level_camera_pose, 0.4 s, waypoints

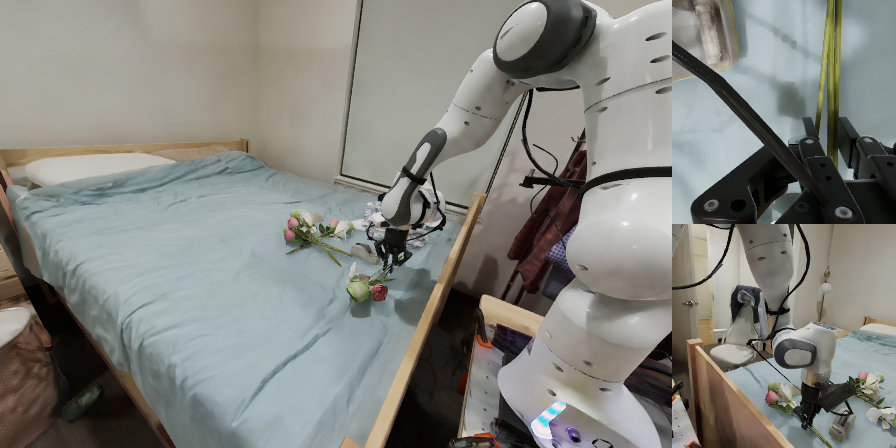R 235 488 731, 0 100 -1, 82 0 -58, 21. Camera 537, 4 42 91, 100 -10 0
R559622433500600499582500442021

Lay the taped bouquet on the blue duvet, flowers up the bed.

R525611412501600499546499411000
